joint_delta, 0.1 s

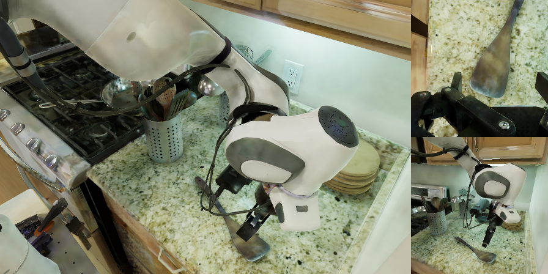R joints -24 17 -18 -122 21 123 30, 416 -306 129, -2 29 -96, 100 8 1, 88. Camera 77 -473 706, 55 50 -67, 67 -74 0

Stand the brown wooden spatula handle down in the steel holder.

R483542499506558531528500
